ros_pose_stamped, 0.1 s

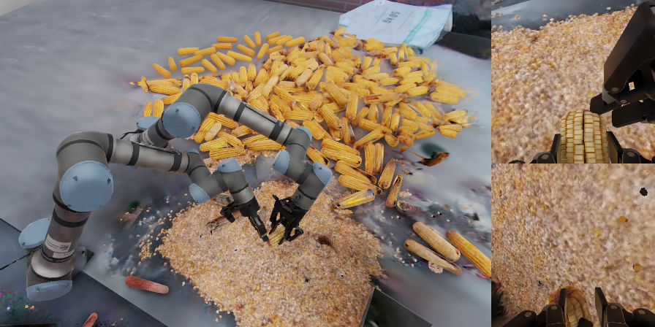R 659 52 93, 56 -24 -79, -56 60 -57, 33. L 704 68 94, -28 -50 -82, -88 48 1, 50. Camera 833 -496 1114, -28 62 -73, 91 41 0
right_pose: {position: {x: 0.6588, y: 0.0522, z: 0.0928}, orientation: {x: -0.383, y: 0.866, z: -0.235, w: 0.218}}
right_gripper: {position: 0.0334}
left_pose: {position: {x: 0.7038, y: 0.0679, z: 0.0940}, orientation: {x: 0.488, y: -0.819, z: 0.150, w: 0.262}}
left_gripper: {position: 0.0498}

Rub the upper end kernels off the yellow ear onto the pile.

right_pose: {position: {x: 0.6528, y: 0.0558, z: 0.0880}, orientation: {x: -0.383, y: 0.867, z: -0.234, w: 0.218}}
right_gripper: {position: 0.0331}
left_pose: {position: {x: 0.7040, y: 0.0678, z: 0.0942}, orientation: {x: 0.487, y: -0.819, z: 0.150, w: 0.262}}
left_gripper: {position: 0.0094}
